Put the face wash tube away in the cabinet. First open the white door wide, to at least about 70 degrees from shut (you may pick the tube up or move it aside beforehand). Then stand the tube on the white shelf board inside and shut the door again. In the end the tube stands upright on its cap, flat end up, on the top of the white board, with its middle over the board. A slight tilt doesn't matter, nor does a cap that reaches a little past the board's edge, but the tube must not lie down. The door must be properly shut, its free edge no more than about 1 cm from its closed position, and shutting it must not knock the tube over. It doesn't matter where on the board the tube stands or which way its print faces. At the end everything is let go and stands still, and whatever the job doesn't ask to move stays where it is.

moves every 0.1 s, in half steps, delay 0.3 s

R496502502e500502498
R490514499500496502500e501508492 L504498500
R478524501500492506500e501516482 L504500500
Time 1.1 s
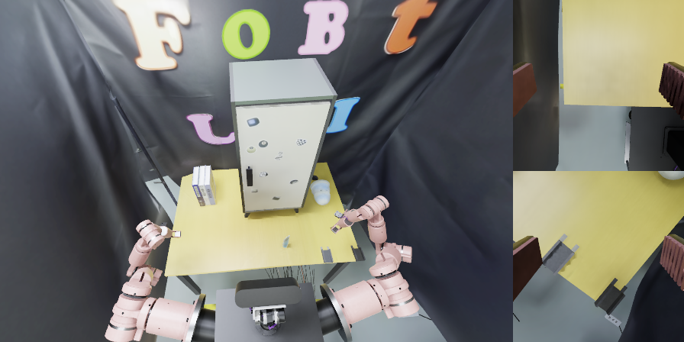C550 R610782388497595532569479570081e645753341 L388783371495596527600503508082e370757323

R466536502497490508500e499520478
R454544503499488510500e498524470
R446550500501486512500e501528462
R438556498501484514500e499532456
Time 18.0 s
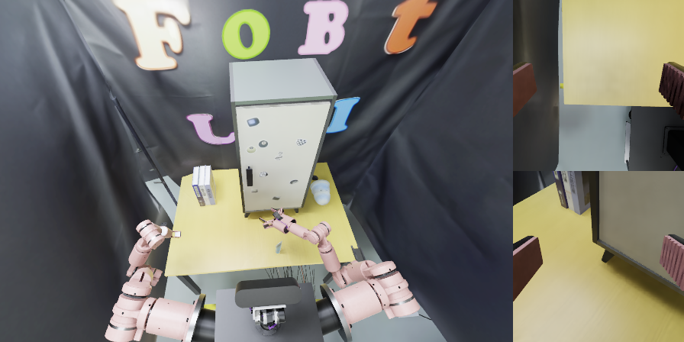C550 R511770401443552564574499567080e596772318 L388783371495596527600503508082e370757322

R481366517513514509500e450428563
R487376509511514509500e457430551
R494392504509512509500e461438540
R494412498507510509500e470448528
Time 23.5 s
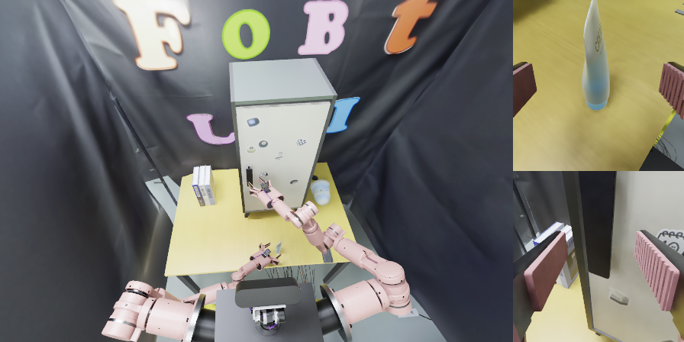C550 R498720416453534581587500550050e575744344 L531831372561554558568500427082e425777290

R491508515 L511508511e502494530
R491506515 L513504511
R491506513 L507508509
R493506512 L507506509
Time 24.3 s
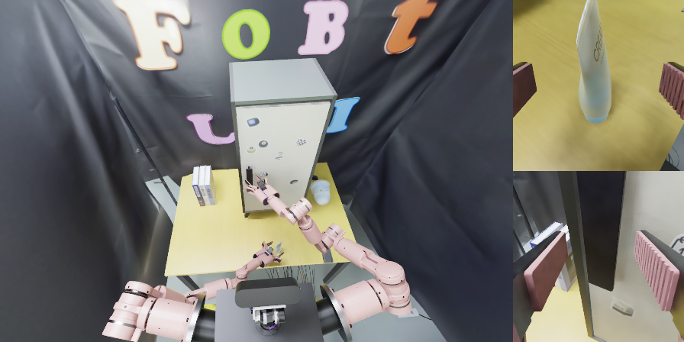C550 R494723421452535581586501551050e575744344 L536834376562554558569498428082e429774296

R498502506 L506504504
R497502508 L504502504
R496502506 L504502504e497494522
R498502506 L504502504e496494524
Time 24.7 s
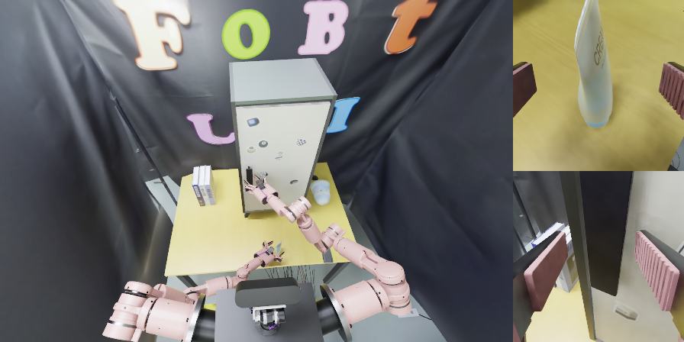C550 R493724422452535581586501551050e575744344 L536836377561554558569500427082e429773299

R498502506 L504500504
R498502504 L504502504
R498502504 L502502504
R498502504 L502502504
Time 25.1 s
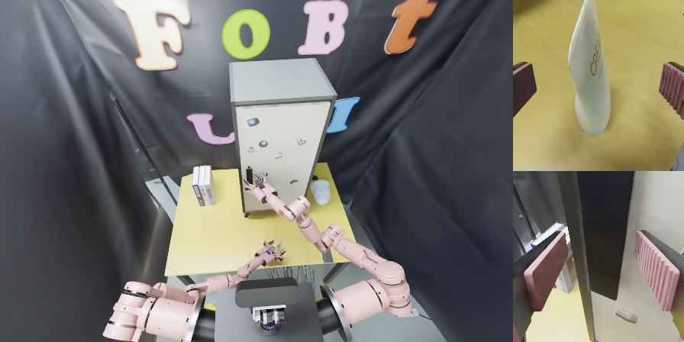C550 R492725424452535581586501551050e575744345 L538836378562554558569499427082e430772302

R498502504 L504502502
R498500504 L502502502
R500500504 L502502502e497496516
R498502504 L502502504e499494518
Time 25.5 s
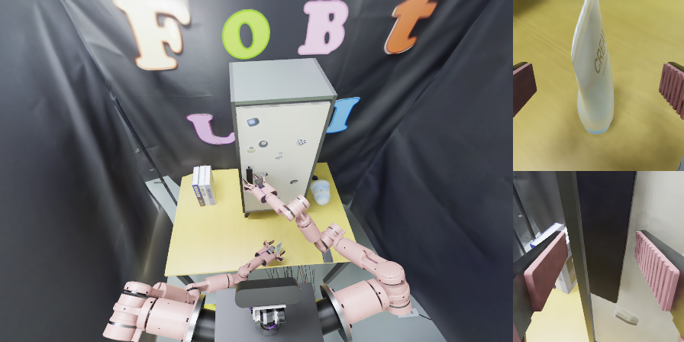C550 R492725425452535581586501551050e575743345 L538837378561554558569500427082e431771303

R498502504 L504500504
R498502504 L502502502
R498502504 L504502502
L504502502
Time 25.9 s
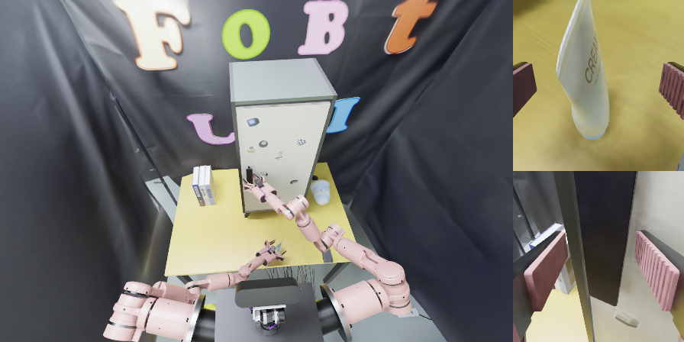C550 R491725425452535581586500551050e575743345 L539837379562554558569499427082e431770305

L500500502
hold
hold
hold
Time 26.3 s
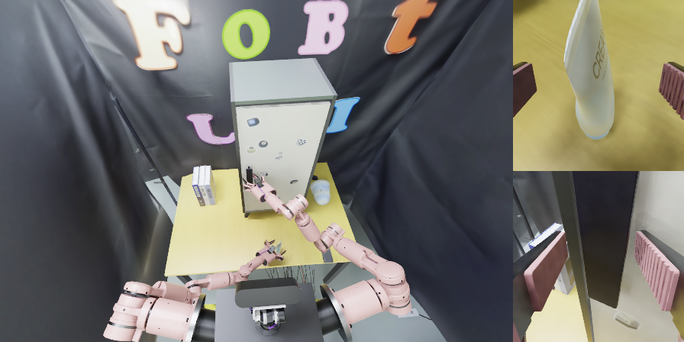C550 R491726426452535581586500551050e575743345 L539838379561554558569500427082e432770306

hold
R500500502 L500500502502500500483
L498498502500500500483
L496500502500500500488
R502500502 L496500504
L496502504
L496500504
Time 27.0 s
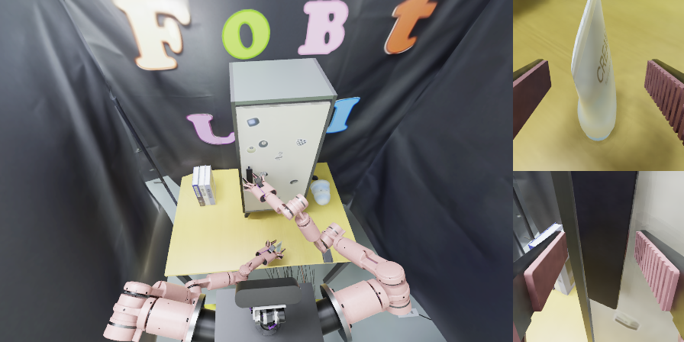C550 R491726426452535581586500551050e575743345 L539837380561554558569500427065e432770306

hold
R500500502500500500460 L498500502500500500460
R500500502500500500460 L500500500500500500460
R500500500500500500462 L500500500500500500460
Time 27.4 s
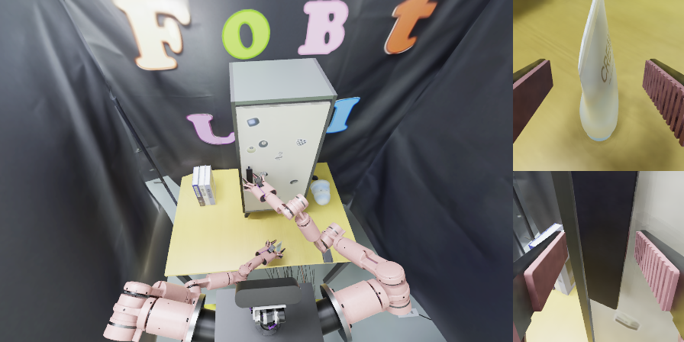C550 R491726426452535581586501551050e575743345 L538837380562553558569500427064e431770306

R500500500500500500472 L500500500500500500465
R500500500500500500472 L500500502500500500477
R500500500500500500472 L500500500500500500477
L500500500500500500477
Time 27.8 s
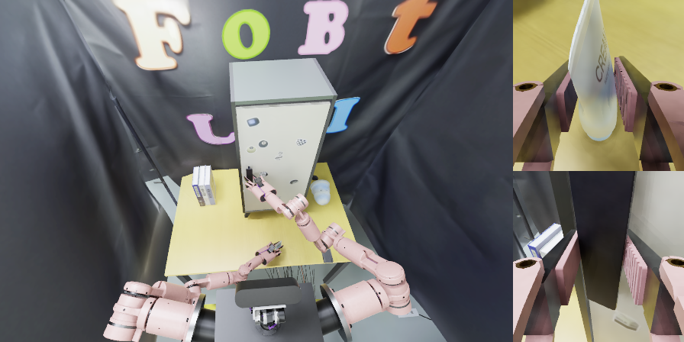C550 R491726427452535581586500551029e575743345 L538837380562553558569500427024e431770306

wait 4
L498488498
L496476496
L494476496
L496474496
L498476496
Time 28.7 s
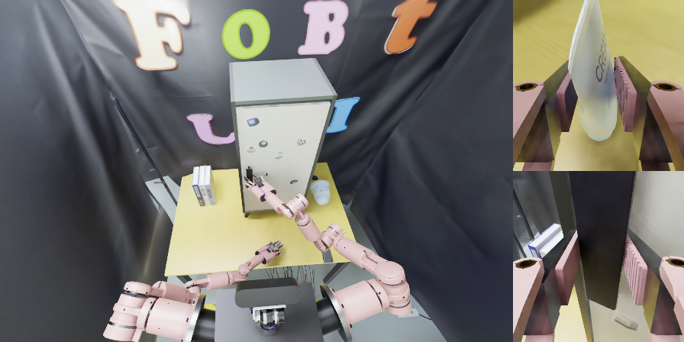C550 R491726427452535581586500551029e575743345 L538835381561553558569500427024e430771305

L500488498
hold
hold
hold
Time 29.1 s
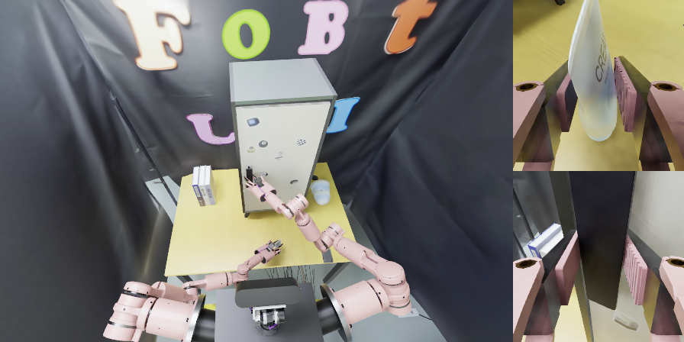C550 R491726427452535581586500551029e575743345 L537830380562553558569499427024e427772305

L498494506e500500500
L488478523504494500490e498500504
L479454545508488499490e495498508
L470432562510484497490e491498511
L457414573510480497490e489498515
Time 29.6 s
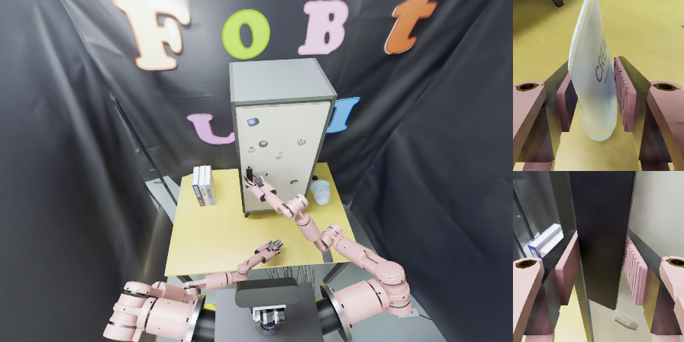C550 R491726427452535581586500551029e575743345 L537829381561553559569500428023e427772305

L443400580510478497490e487496519
L431388580508474497490e485496521
L419384573506474496490e484494523
L414382560506476494490e480494525
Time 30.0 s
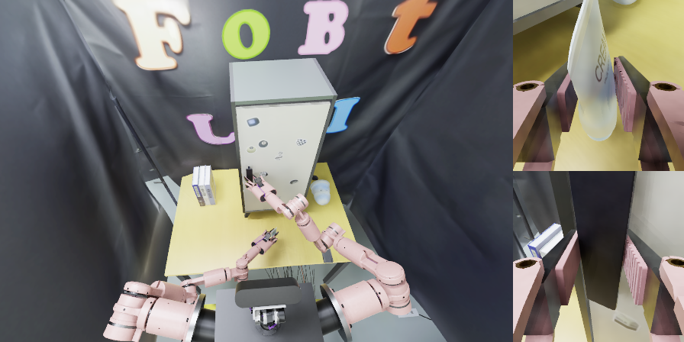C550 R491726427452535581586500551029e575743345 L527811397552547572580504440023e425772308

L409392546502476496490e480492525
L406392532498480496490e482490527
L409400518496484496490e480490527
L412412504494486498490e480488527
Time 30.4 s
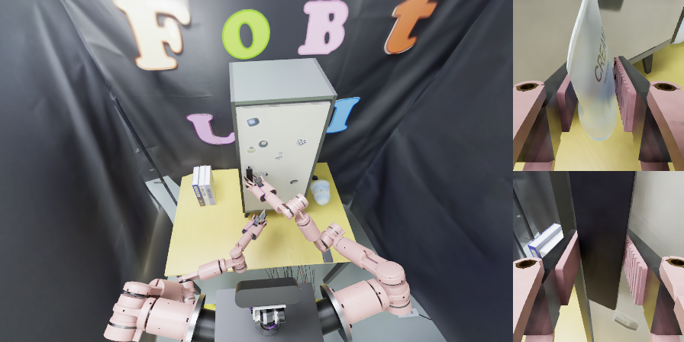C550 R491726427452535581586500551029e575743345 L510789409539543581589504455023e421770313

L419422489494492498490e482488525
L427432479492496497490e480490523
L436444474492500499490e484488523
L444450470494504502490e485488521
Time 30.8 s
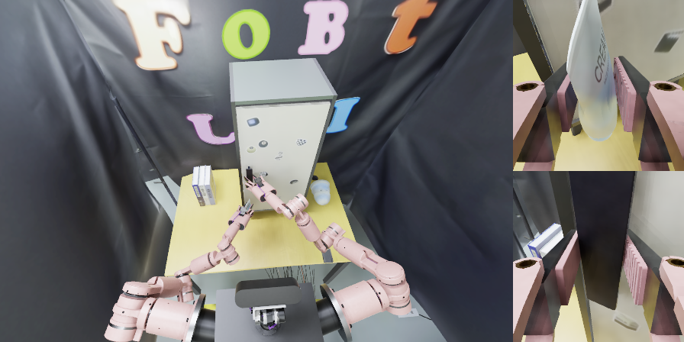C550 R491726427452535581586500551029e575743345 L488767412530546584594501466023e417768319

L450460469494504502490e487490519
L460466469496506502490e489490515
L470476474498506502490e489492511
L477484480498504500490e491494509
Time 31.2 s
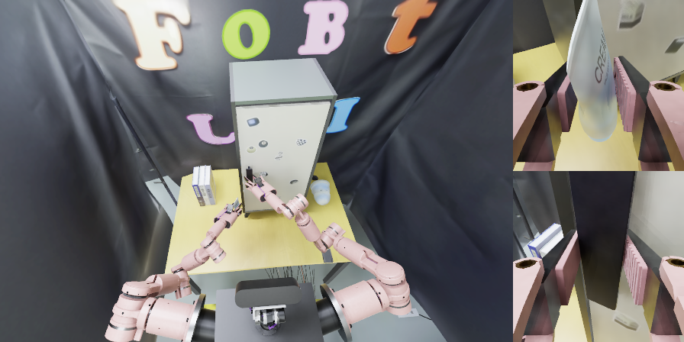C550 R491726427452535581586500551029e575743345 L475757405530551580594500465023e414766323

L487490489e496496506
L496496496e500498502
hold
hold
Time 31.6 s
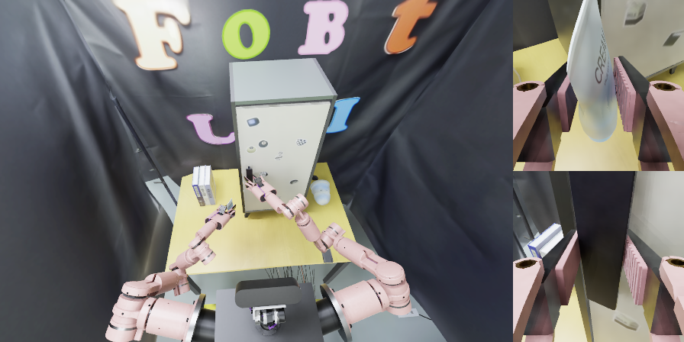C550 R491726427452535581586500551029e575743345 L470753401532553578592500462023e412765325

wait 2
R501500492500496500490
R503500482500494500490
R507500478500492500490
R506500474500490502490
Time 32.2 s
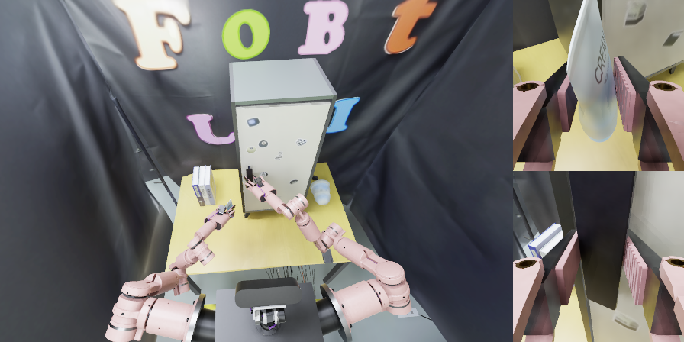C550 R491726426451535580586500552029e576744345 L470753401533553578592500462023e412765325

R506500474500492500490 Le514504493
R507500482500494500490 Le517504491
R505500480500494500490
R508500474500492500490
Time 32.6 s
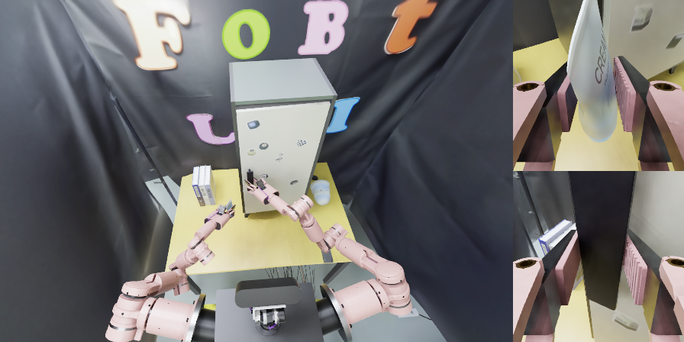C550 R492726421447535577582500557029e579745345 L470753401532553578592500462023e412765325

R508500474500490500490
R508500474500490500490
R507500484
R507500484500494500490 Le517504491
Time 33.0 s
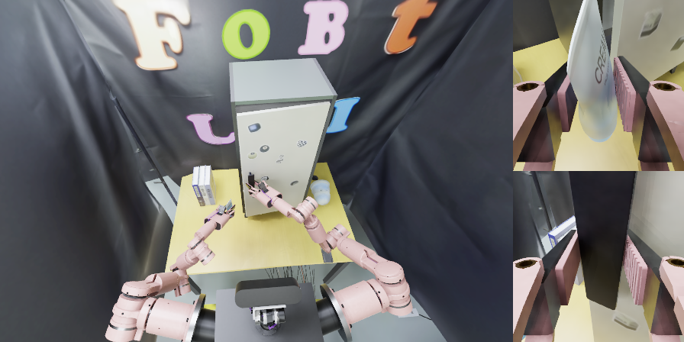C550 R493726416442535574579500561029e582747346 L469753401532553578592500462023e413765324

R508500476500492500490 Le519504489
R512500477500492500490
R512500475500490502490
R509502487
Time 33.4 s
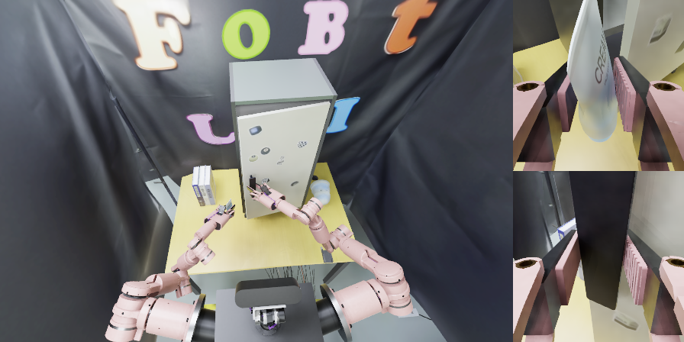C550 R495726412438535570575500566029e585749347 L469753401532553578592500462023e414766323

R507500484500494500490
R510498477500492500490
R512500475500490500490
R514500477500490500490 Le514502493
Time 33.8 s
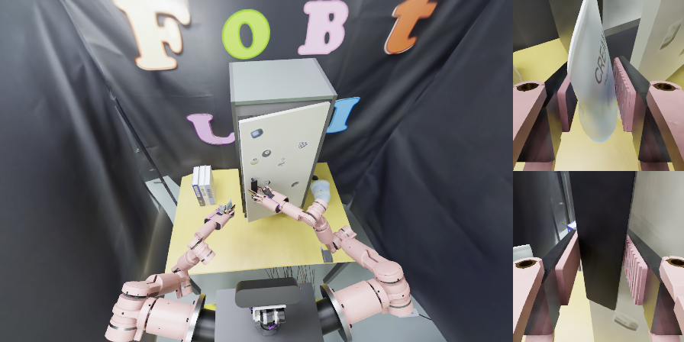C550 R497726407434535567571500570029e589751347 L469753401532553578592500462023e415766323

R511500487 Le517502491
R509500485500494500490
R511500479500492500490
R516500477500492500490
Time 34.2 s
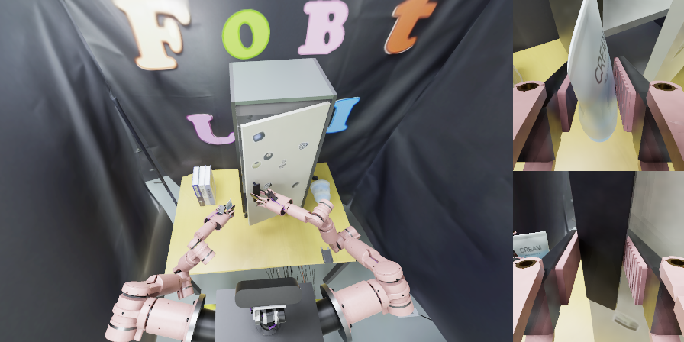C550 R499726402429535562566500575029e593752348 L469753401532553578592500462023e416766322

R516500477500490500490
R509500487
R511500487500496500490
R513500479500492500490
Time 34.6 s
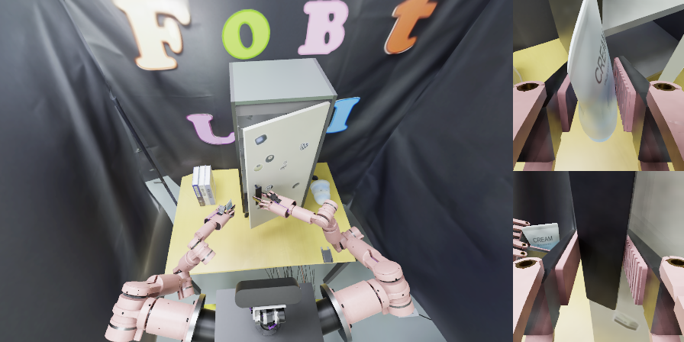C550 R502726397426535557561500579029e597752348 L469753401532553578592500462023e417766322

R515500479500490500490
R517502479500492500490 Le512500495
R511500487 Le514500493
R513500487500494500490
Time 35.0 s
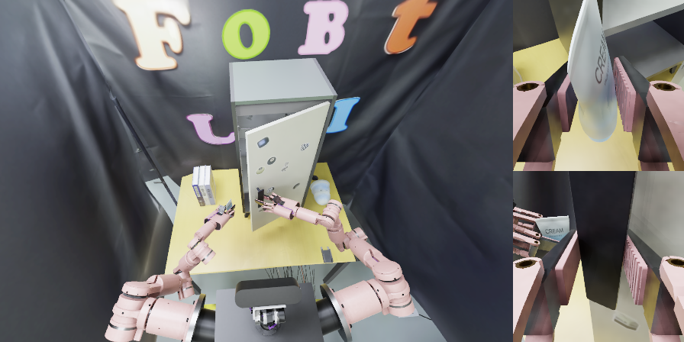C550 R504726393423535553557500582029e601753349 L469753401532553578592500462023e417766321

R515500481500490500490
R517500481500490500490
R519500479500492500490
R513500487
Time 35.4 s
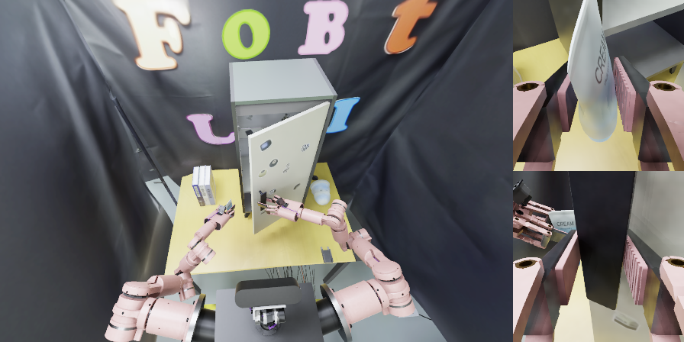C550 R507726389420535549552500585029e605754349 L469753401532553578592500462023e418767321

R513500489500494500490
R517500481500490500490e536498502
R519500481500490500490
R519502483500492500490
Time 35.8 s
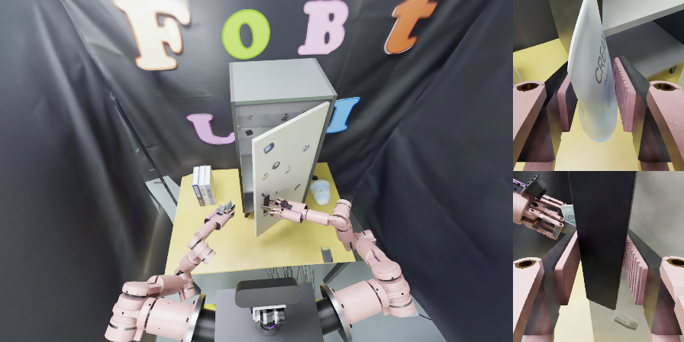C550 R510726385417535544547500588029e610754350 L469753401532553578592500462023e418767320

R515502489
R515500489500494500490 Le512500495
R517500483500490500490 Le512500495
R521500483500492500490
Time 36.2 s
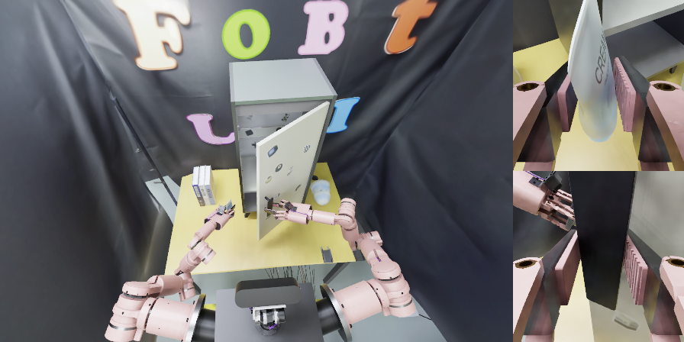C550 R514726381414534538541500591029e618754350 L469753401532553578592500462023e419767320

R521500483500492500490
R515500491
R515502491500494500490 L510498507
R519500483500490500490 L517498513
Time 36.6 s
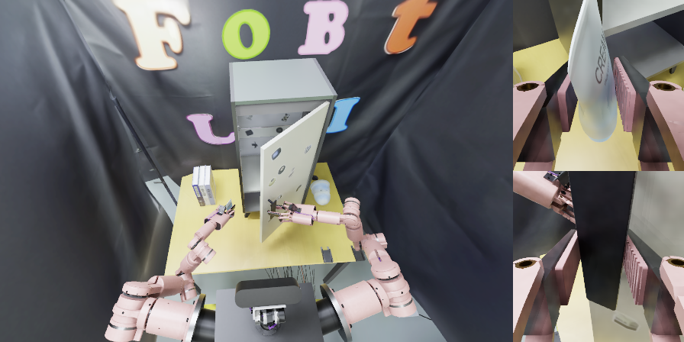C550 R518726378412534533535500594029e622754349 L469753401533553578592500462023e420767320

R523500483500490500490 L521496515
R523502485500492500490 L521496513
R515500491 L513496509
R515500491500494500490 L511496509500498500490
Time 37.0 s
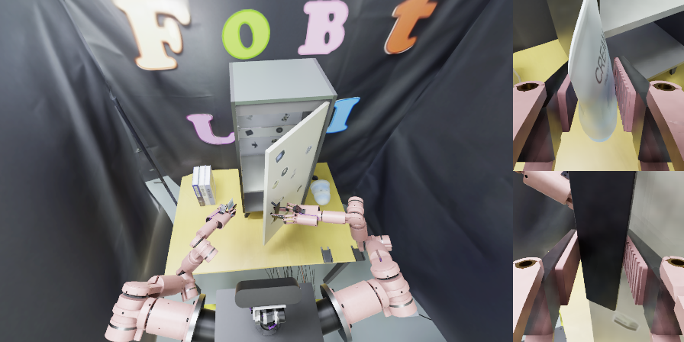C550 R521726375410534527529500596029e627754348 L472753402532553578592500462023e421766320

R521500485500490500490 L517496513
R523500485500492500490 L521496513e505486518
R523502487500492500490 L521496513e503484520
R515502491 L513496509
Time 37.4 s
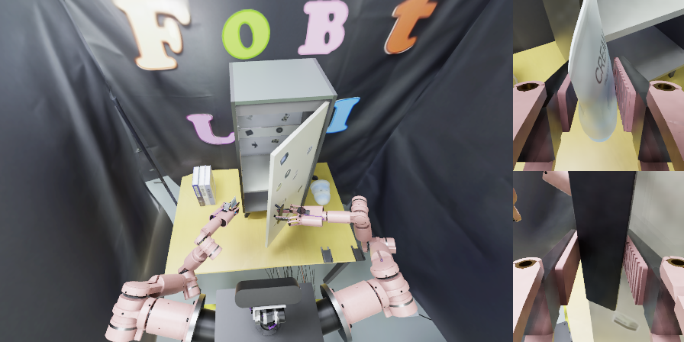C550 R526726371408534521523500597029e632754347 L476752405531553579593500463023e423764322

R517502491500494500490 L513496509500498500490
R523500487500492500490 L519496513
R525500488500490500490 L521494513
R523500487498490500490 L521496513e503484518
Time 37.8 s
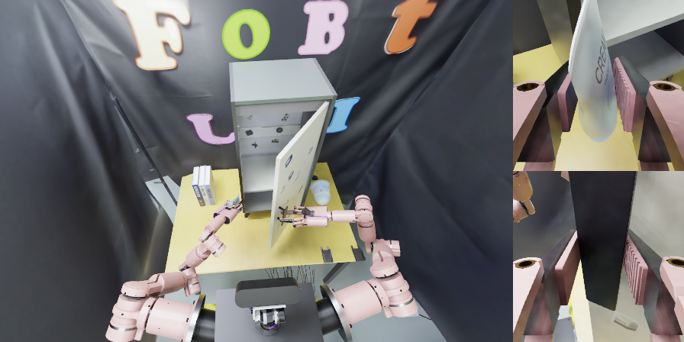C550 R529726369407534517518500598029e635754345 L479752407531553579593500463023e424762324

R515500491 L513496509e497486518
R516500493500494500490 L511496511500498502490
R523500489500492500490 L519496513
R525500488500492500490 L523494514
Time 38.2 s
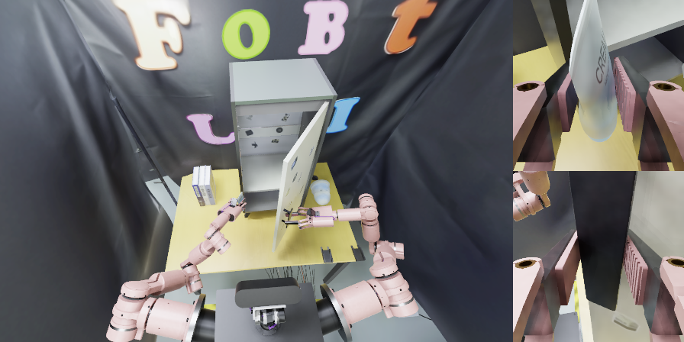C550 R534726366407534510511500599029e639754344 L483751410531553579593499464023e426760327

R527500490500490500490 L521494513
R516500493500494500490 L513496509e495488516
R516500493500494500490 L513496509e493486518
R523500491500492500490 L517496513502498500490
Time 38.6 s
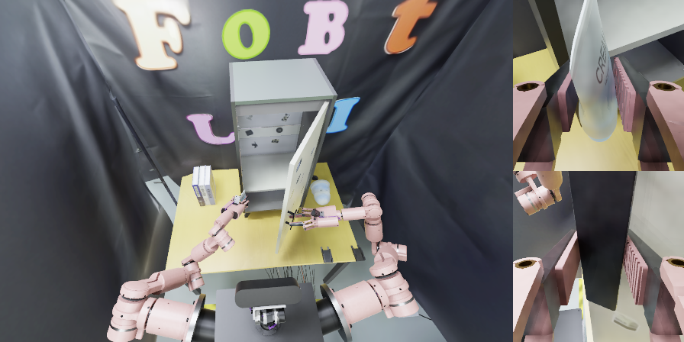C550 R539726364406534505505500600029e642754342 L487751413530554579593501464023e427757329

R525500492500492500490 L521494513
R527500490500490500490 L523496514
R516500495500494500490 L513498509e499484516
R516500495500494500490 L513496509e497482518
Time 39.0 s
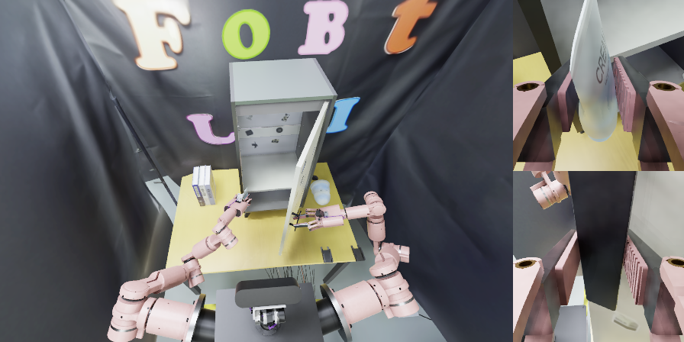C550 R544726362406534499499500600030e644754342 L491750416529553579594500466023e427754332

R525500492500492500490 L517494513500498502490
R527500492500490500490 L521496513
R526500494500490500490 L521496513
R518500495 L515496509
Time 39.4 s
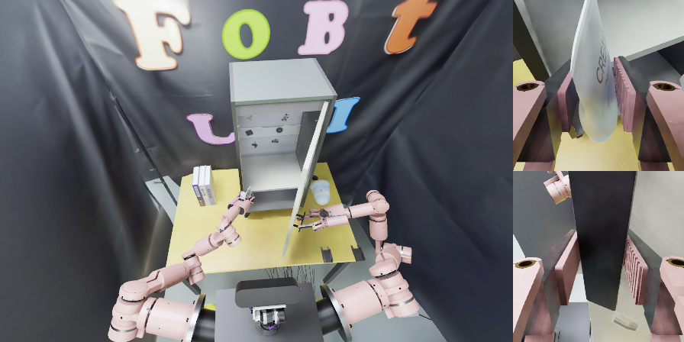C550 R548726361406534494494500600030e646753341 L494750418529554579594500466023e428752334

R514500497500496500490 L514496507e497484514
R518500495500492500490 L515498509e495482518
R520500495500492500490 L513496513
R518500497500494500490 L513498509
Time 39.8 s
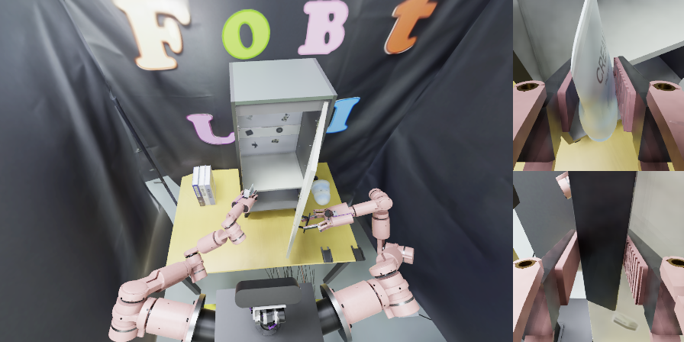C550 R553726359407534489488500599030e647753341 L498749420528554579594500466023e431749335

R516498497 L514498507500498500490
R514500497500496500490 L512498507
R510500497 L510498505e495486512
R510500499500496500490 L508498505e493486514
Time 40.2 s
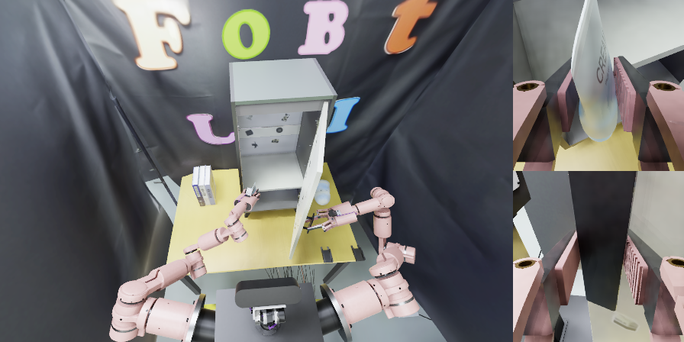C550 R557726359407534484483500599030e648752341 L500749422528554580594501467023e431746338

R510500499 L508498507
R510498499500496500490 L510498507
R510500499 L508498505
R508500499500496500490 L508500503
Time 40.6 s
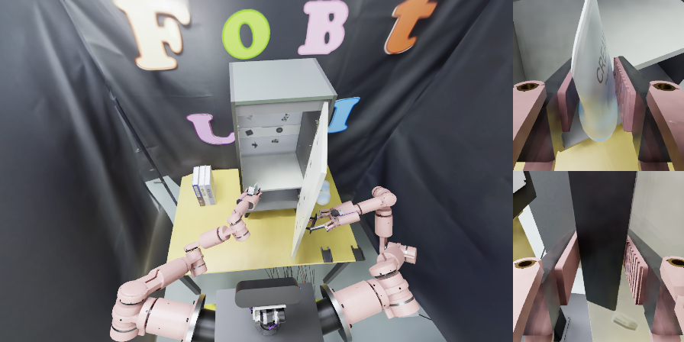C550 R559726358408534482481500598030e649751341 L503748424527554580595500467023e431743339

R506500498 L508500503
R506500498 L506500502e495488510
R506500498500498500490 L506498502e493488512
R506500498 L504498504
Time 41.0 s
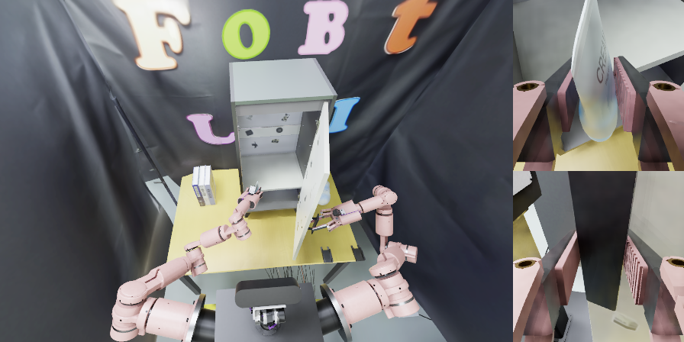C550 R561726358408534480478500598030e649750342 L504749425527554580595501467023e432742340

R506500500 L504498502
R504500500500498500490 L504498502
R504500498 L504500502
R506500498 L506500502
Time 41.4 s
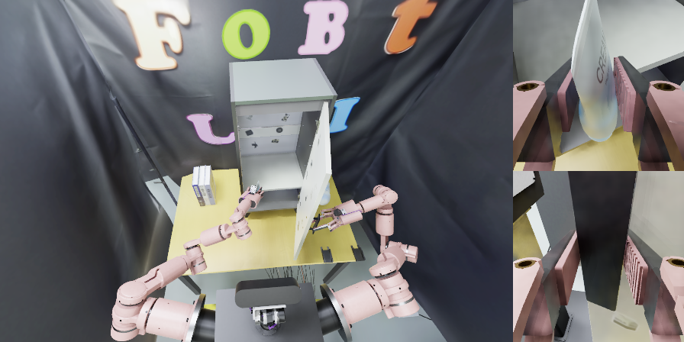C550 R562726358408534478477500597030e650750342 L505748425528554580595500467023e431740341

R504500498500498500490 L506500502500498500490
R504500498 L504500502
R506500500500498500490 L504498500
R506500500 L506498500e495492508
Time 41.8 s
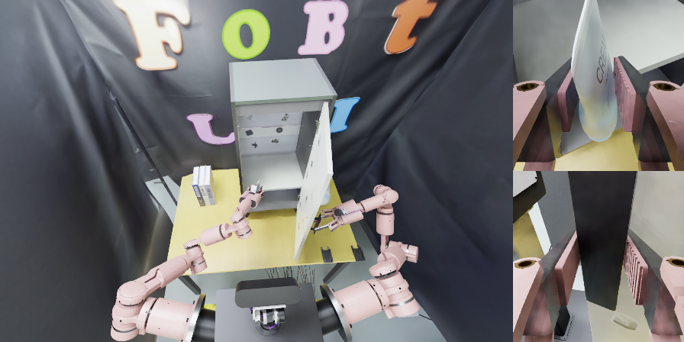C550 R563726358409534477476500597030e650750342 L505749426527554580595500468023e432739341

R504498498 L506500502e495492508
R504500498500498500490 L504498502
hold
hold
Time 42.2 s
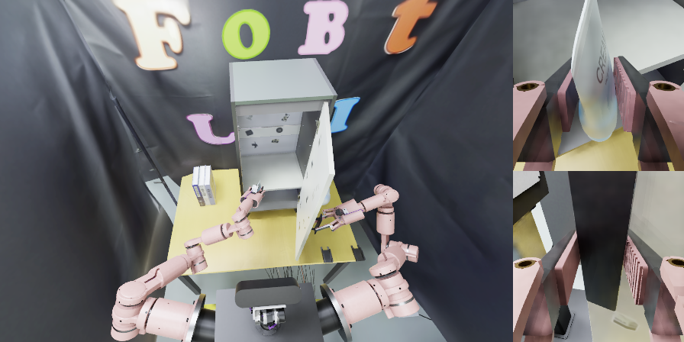C550 R564726358409534476475500597030e650749342 L507748426527554580595500468023e432738342

hold
hold
L505500510
L509498523
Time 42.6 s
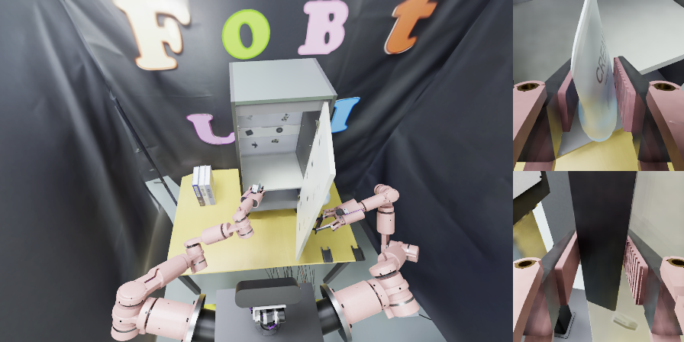C550 R565726358409534476474500597030e650749342 L507748426527554580595500468023e432738342

L505498516
L507498516
L509500523
L505498516
L505498516
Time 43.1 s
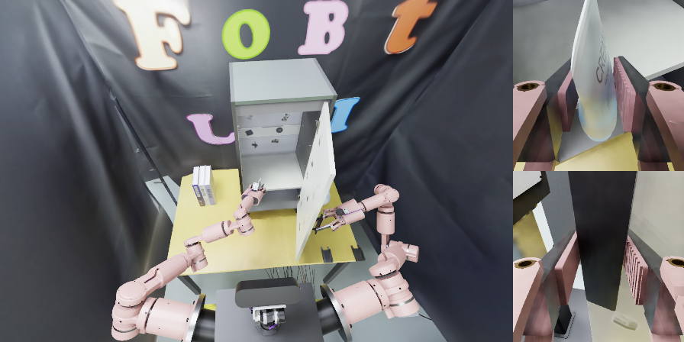C550 R565726358409534476474500597030e650749342 L508749431526554580595500468023e433736343

L509498523e499478510
L505498516e497482510
L505498518
L509502523
